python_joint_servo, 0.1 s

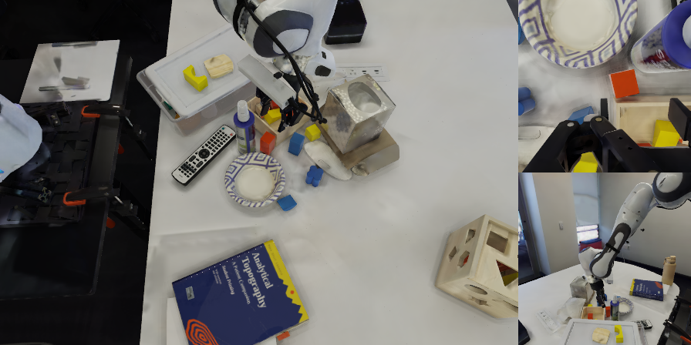R joints -2 49 13 -103 -24 135 -11, 558 84 107, -22 -16 -96, -60 80 1, 60. Camera 493 -391 783, 3 44 -90, 100 -8 -1
arm.servo_j([-0.034, 0.860, 0.219, -1.795, -0.418, 2.351, -0.197])
arm.gripper.move(0.060)

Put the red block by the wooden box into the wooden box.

arm.servo_j([-0.046, 0.846, 0.221, -1.819, -0.439, 2.371, -0.199])
arm.gripper.move(0.059)
